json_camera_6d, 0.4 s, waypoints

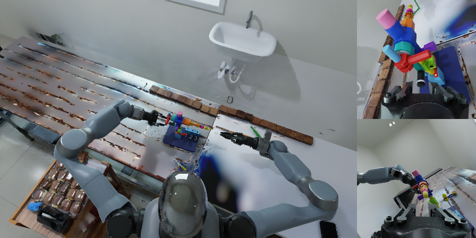R 240 83 1196, -95 -26 17, 25 -34 90, 24. L -68 19 1306, 77 25 59, -29 96 -2, 33. Camera 1229, 2 -56 -83
{"right": {"position": [0.240, 0.083, 1.196], "rotation": [0.175, -0.904, -0.391, 0.253, -0.343, 0.905], "gripper": 0.024}, "left": {"position": [-0.068, 0.019, 1.306], "rotation": [0.567, 0.157, -0.809, -0.292, 0.956, -0.019], "gripper": 0.033}}

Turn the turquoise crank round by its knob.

{"right": {"position": [0.240, 0.083, 1.196], "rotation": [0.175, -0.904, -0.391, 0.253, -0.343, 0.905], "gripper": 0.025}, "left": {"position": [-0.060, 0.022, 1.312], "rotation": [0.567, 0.164, -0.807, -0.302, 0.953, -0.019], "gripper": 0.032}}
